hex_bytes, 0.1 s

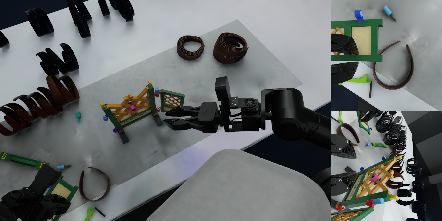R 6 617 226, -90 42 14, 29 33 90, 26. L -355 771 -33, 11 99 7, 86 -5 -51, 14. Camera 872, 0 93 38, 100 0 0

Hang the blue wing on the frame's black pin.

7CE7D980D7FE800831B6284C8258027FB8207F1FFF
